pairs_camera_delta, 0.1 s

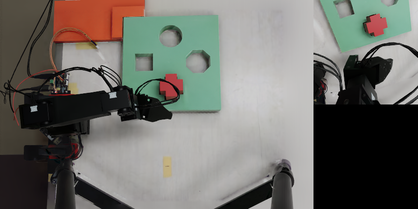R -18 8 468, 21 12 97, 94 25 -23, 52. Camera 542, -6 -15 -99

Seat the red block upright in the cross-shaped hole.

done
